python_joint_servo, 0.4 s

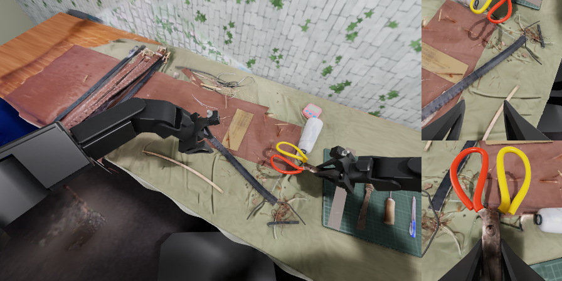R joints -22 64 67 -83 -37 27 2, 427 -324 94, 33 55 -76, 87 -50 1, 22. L joints 40 -30 -63 85 43 -43 -41, 488 26 176, -1 -64 -76, -100 0 1, 46. Torso joints 0. Base. Camera 216 25 665, 50 0 -86, -2 -100 0
right.servo_j([-0.382, 1.117, 1.161, -1.447, -0.641, 0.463, 0.027])
right.gripper.move(0.022)
left.servo_j([0.690, -0.520, -1.094, 1.478, 0.744, -0.758, -0.722])
left.gripper.move(0.046)
torso.move(0.000)
base.move(0.000, 0.000, 0.000)

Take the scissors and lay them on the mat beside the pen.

right.servo_j([-0.245, 1.219, 1.150, -1.474, -0.772, 0.299, -0.063])
right.gripper.move(0.000)
left.servo_j([0.691, -0.524, -1.092, 1.479, 0.746, -0.758, -0.722])
left.gripper.move(0.047)
base.move(0.000, 0.000, -0.001)
